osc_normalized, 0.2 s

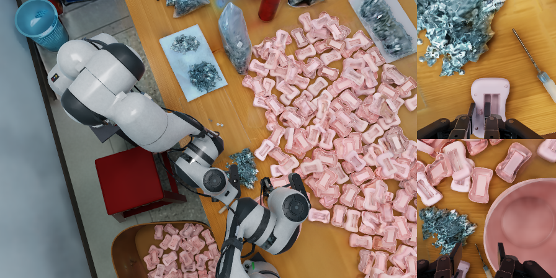R 205 -230 165, 4 8 -100, -34 -94 -9, 52. L 86 -78 21, 0 -1 -100, -54 -84 1, 16. Camera 42 -102 1343, 11 14 -98, 77 -63 0

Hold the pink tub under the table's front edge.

[-0.003, 0.002, -0.116, 0.000, 0.000, 0.000, -0.15, 0.003, 0.007, -0.013, 0.013, 0.000, 0.000, 0.66]
